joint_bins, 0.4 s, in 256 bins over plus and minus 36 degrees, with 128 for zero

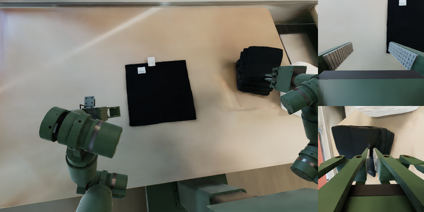R joints 130 -110 53 86 -26 -118 -54, 500 -305 135, 45 -33 -83, -86 8 -50, 9. L joints -110 -88 108 -139 -7 139 -24, 401 425 151, 32 -3 -95, 0 -100 3, 85. Camera 214 308 774, 29 -15 -95, -13 -99 12

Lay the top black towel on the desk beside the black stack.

138 127 135 136 132 121 121 0 128 128 128 128 128 128 128 255
